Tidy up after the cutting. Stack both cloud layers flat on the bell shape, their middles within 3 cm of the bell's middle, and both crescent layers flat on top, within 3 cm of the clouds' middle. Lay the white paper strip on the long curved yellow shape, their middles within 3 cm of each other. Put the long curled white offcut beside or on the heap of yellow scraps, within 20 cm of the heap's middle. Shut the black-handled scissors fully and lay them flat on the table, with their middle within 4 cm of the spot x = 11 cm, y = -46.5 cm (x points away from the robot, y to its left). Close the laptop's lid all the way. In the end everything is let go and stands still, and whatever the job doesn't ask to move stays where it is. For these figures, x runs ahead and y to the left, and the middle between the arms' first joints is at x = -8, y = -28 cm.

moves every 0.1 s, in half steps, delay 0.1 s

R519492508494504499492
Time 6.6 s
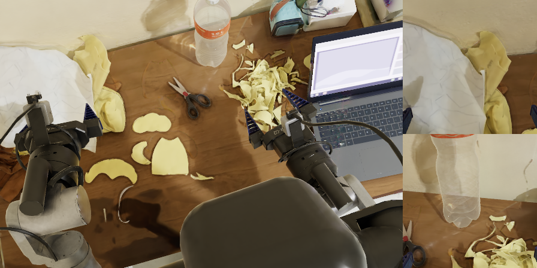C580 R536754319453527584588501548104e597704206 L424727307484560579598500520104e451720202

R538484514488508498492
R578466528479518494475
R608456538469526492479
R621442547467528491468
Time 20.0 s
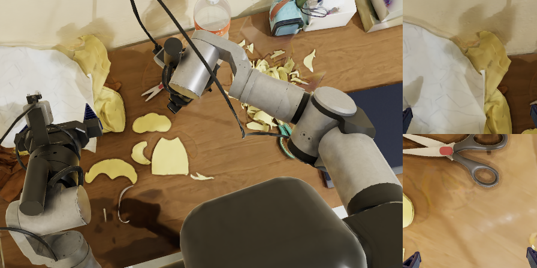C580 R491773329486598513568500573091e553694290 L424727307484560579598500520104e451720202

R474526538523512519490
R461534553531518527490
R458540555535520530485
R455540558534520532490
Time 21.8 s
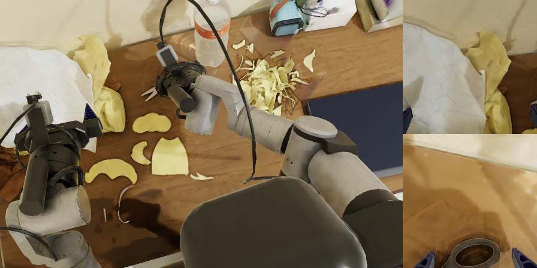C580 R476790350463573557584500554067e548703279 L424727307484560579598500520104e451720202

R502510500
R502512500
R502510500
R502506500
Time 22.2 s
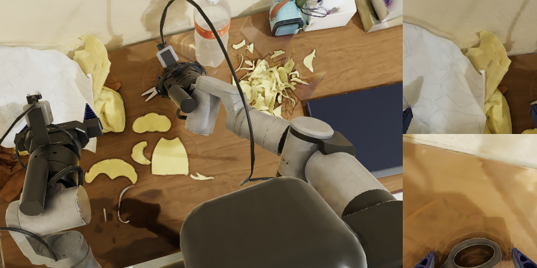C580 R476792350463573557584500554067e546703279 L424727307484560579598500520104e451720202

R500504500e498492510
R498504500e496490509
R503504505
R505506503
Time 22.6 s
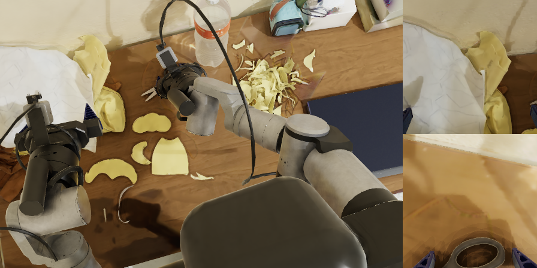C580 R476793351463573557584500555067e545702279 L424727307484560579598500520104e451720202

R500506500
R498506498
R500506498
R504506499
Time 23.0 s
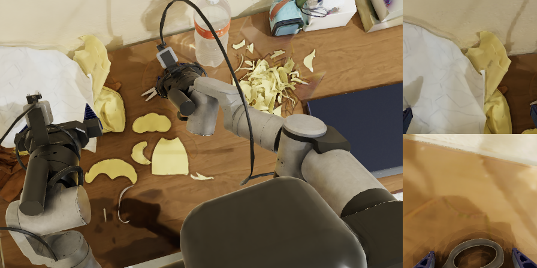C580 R475794351462573557584500555067e544701279 L424727307484560579598500520104e451720202

R504508499
R500500500
R500500500500500500500
hold
